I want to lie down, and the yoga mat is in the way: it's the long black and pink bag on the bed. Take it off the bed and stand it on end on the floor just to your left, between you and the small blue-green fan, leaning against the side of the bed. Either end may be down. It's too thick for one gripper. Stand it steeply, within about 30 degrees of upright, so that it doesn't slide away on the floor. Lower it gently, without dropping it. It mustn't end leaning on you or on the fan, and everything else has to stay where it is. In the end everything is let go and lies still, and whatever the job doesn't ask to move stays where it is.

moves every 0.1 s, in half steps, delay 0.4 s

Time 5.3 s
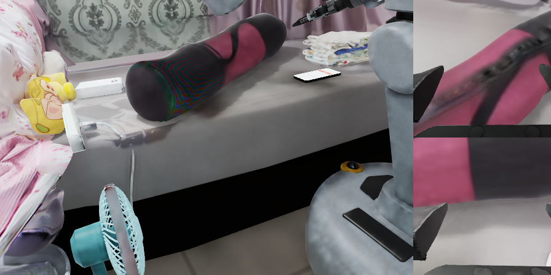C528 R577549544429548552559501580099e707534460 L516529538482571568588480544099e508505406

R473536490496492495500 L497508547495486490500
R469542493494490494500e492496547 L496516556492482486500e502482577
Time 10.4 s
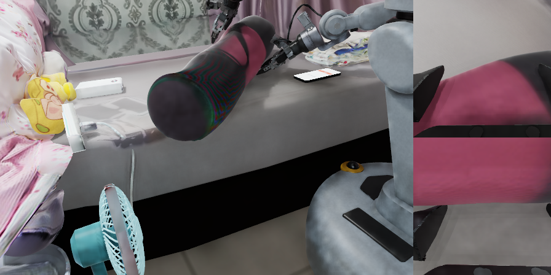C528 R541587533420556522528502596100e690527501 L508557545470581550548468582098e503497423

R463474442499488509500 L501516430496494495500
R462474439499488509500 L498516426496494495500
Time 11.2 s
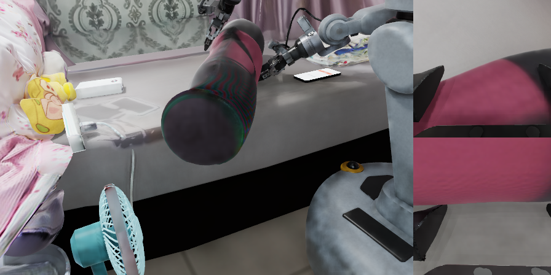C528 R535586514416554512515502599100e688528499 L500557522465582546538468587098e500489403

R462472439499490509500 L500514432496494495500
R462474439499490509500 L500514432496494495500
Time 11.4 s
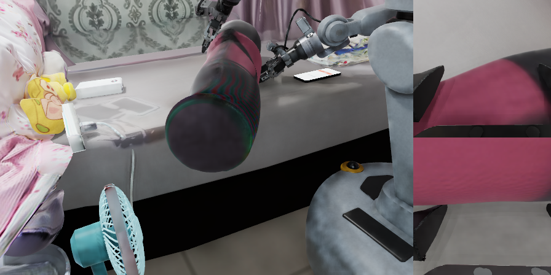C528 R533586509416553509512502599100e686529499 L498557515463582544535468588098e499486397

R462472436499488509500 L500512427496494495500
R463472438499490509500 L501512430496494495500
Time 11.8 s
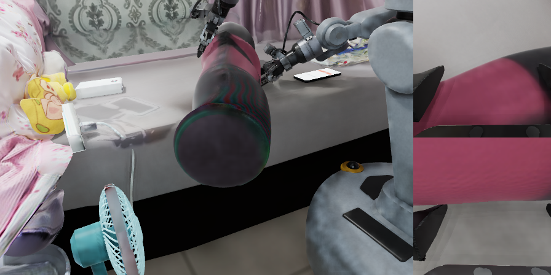C528 R528586497415552504505502600100e683530497 L493557501461582542529468590098e499474386

R468472445498490508500 L504512439496494495500
R474474458499492506500 L511512455496496495500
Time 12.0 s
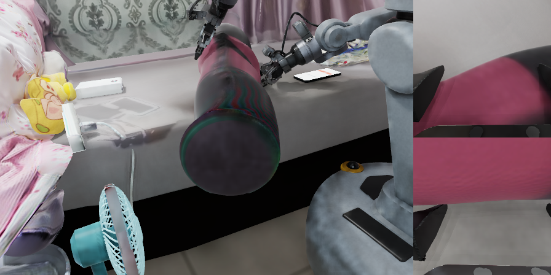C528 R527586493414551501502502600100e681531497 L492558495460582540527468591098e499470383

R500482474499494506500 L504504474
R525492490499498506500 L498498492
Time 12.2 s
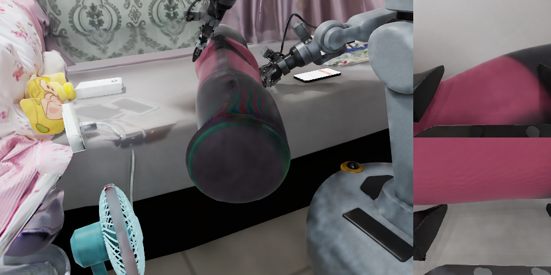C528 R524586486413550497498502600100e679531496 L489558487459583538522468592098e500462379

R525478506491498506500 L498496508
R514474516485496502500e519486526 L497496520502500501500
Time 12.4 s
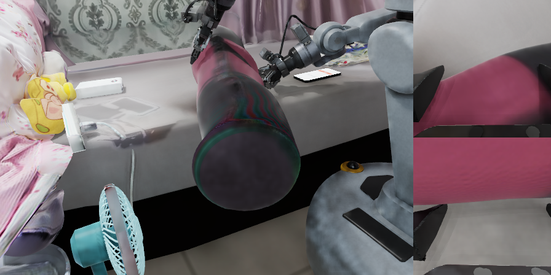C528 R523586483414550495496502600100e678531495 L488558483458583537520469593098e500458377

R502464527486498503500e508486529 L501496524
R501468524491498504500 L500496519499500502500
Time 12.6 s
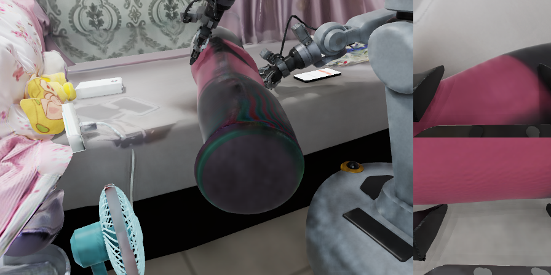C528 R525585482412548494495503600100e680531495 L488557482460584536520469593098e501457376

R502476515491498504500 L498496518
R500484512 L500496512
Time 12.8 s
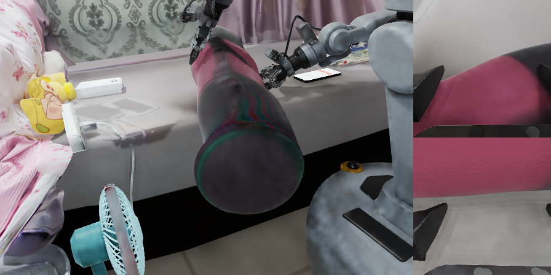C528 R527583482412547490493509599100e682530497 L488557484460584537520469593098e500458377

R496488507 L503502502
R492488502 L507504500
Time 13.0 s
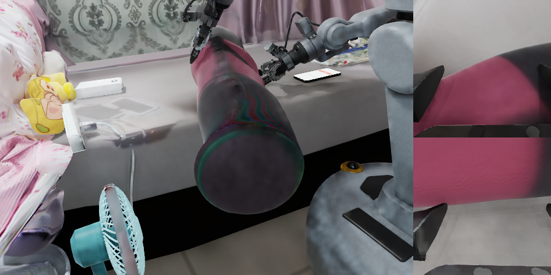C528 R527581484412546488493512599100e683529499 L488557485459584536520469593098e500460378

R488486500 L513508498
R488484500 L514508497
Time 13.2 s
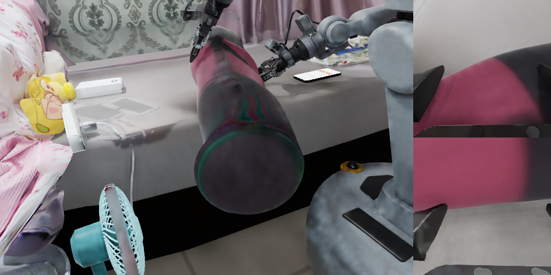C528 R527579486412545486492515599100e684529500 L488557487459584536520470593098e500462379

R487482499 L517510496
R484478499 L522512495
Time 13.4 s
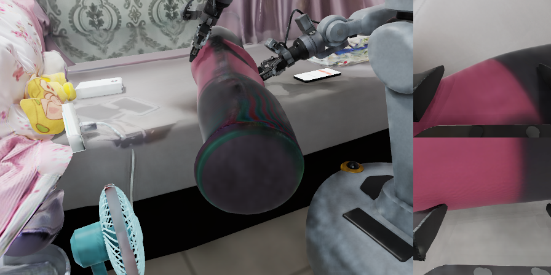C528 R527578486412545486492515599100e684529500 L488557487459584536520470593098e500462379

R485478498 L521512496
R487478499 L521512496
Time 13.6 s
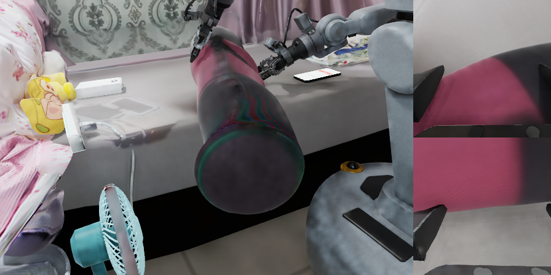C528 R527578486412545486492515599100e683528501 L488557487458583536520469593098e500463379

R487478499 L521512496
R487478499 L521512496
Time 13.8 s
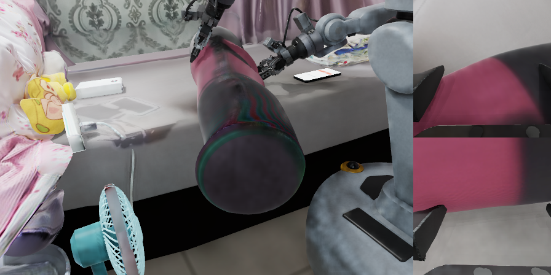C528 R526578486412546486492515599100e683528501 L488557487457582537520469593098e500463379

R487478499 L521512496
R487480499 L521512496
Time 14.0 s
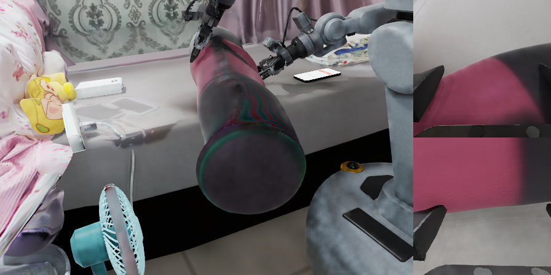C528 R526578486412546486492515599100e682528501 L488557487457582537520469593098e500463379

R487480499 L521512496
R489478498 L521512496
R489478498 L521512496
R489480498 L521512496
R489480498 L521512496
R489478498 L521512496
R489478498 L521512496
R487478483 L518510478
R484478465 L515510460
R482476442500496507500 L514510436499500494500
R482474426502494508500 L517508426500498493500
R484474420505494510500 L517508419501498491500
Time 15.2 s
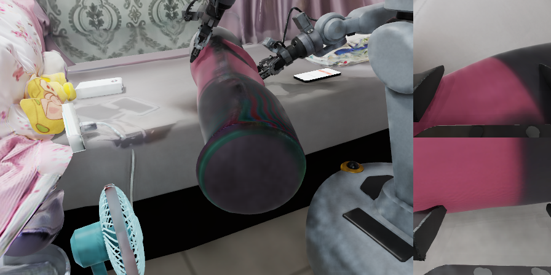C528 R526578486412546486492515599100e682529500 L488557487457582537520469593098e500462378

R482472419506494513500 L518506422505500491500
R486474435504494509500 L519510439502500492500
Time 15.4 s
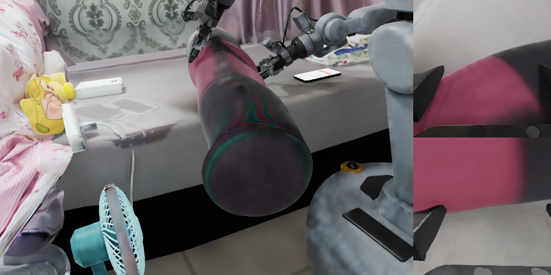C528 R525578484412546487493514599100e682529499 L487556483457582538520468592098e501456376

R485472444508492510500 L518508440505498491500
R483468452517492515500 L518504436515496491500
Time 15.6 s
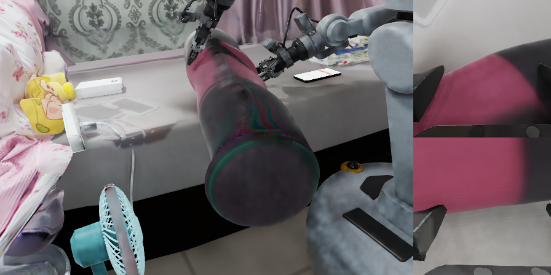C528 R524577476411544487491511599100e681531497 L487555474458581540519465592098e504444372

R483466447518490516500 L517504431517496492500
R484468453519490514500 L520502440517498492500
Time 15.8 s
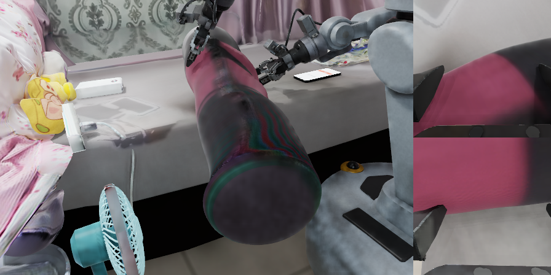C528 R524576472410543487490509599100e681531495 L486555470458581541518463591098e506437370

R484466457521490515500 L520504444519498493500
R486466458521490515500 L518504448520498494500
